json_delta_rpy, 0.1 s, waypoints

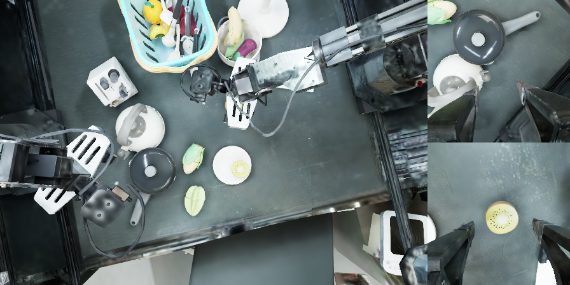R 4 -64 51, 4 14 -99, 93 -36 -1, 68. L -93 230 188, -13 -11 -99, -63 78 0, 45. Camera -118 20 727, 5 -2 -100, -22 -97 0

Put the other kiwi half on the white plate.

{"right": {"position": {"x": 0.3, "y": 0.5, "z": -24.5}, "rotation": {"roll": -0.9, "pitch": -0.1, "yaw": 0.2}}, "left": {"position": {"x": -0.4, "y": 0.0, "z": -0.8}, "rotation": {"roll": 0.1, "pitch": 0.2, "yaw": -0.3}, "grip": 0.66}}
